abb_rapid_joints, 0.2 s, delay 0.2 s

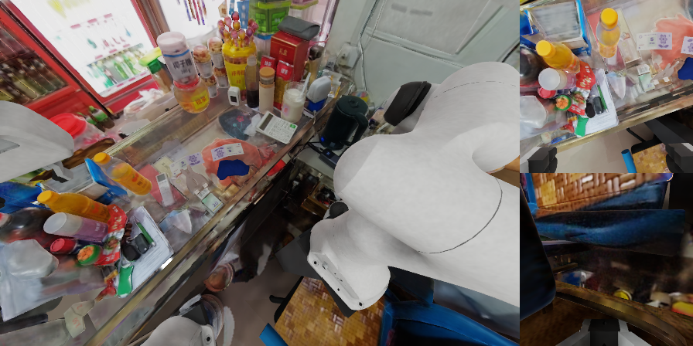R joints -66 89 -7 -114 -148 139 14, -22 -472 -275, -33 -37 -87, 81 37 -46, 0. L joints 0 -38 0 -160 0 121 45, 325 236 362, -2 -1 -100, 1 -100 1, 78. Camera 59 -20 600, 42 -24 -88, -50 -87 0
T_ROB_R: MoveAbsJ [-66.4,89.4,-6.7,-113.9,-148.2,139.4,14.4], vmax, fine, tool0;
T_ROB_R: g_MoveTo 0.0;
T_ROB_L: MoveAbsJ [0.0,-38.1,0.3,-159.6,-0.2,120.6,44.6], vmax, fine, tool0;
T_ROB_L: g_MoveTo 78.0;

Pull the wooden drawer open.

T_ROB_R: MoveAbsJ [-65.9,85.2,-6.4,-119.3,-148.7,138.9,15.4], vmax, fine, tool0;
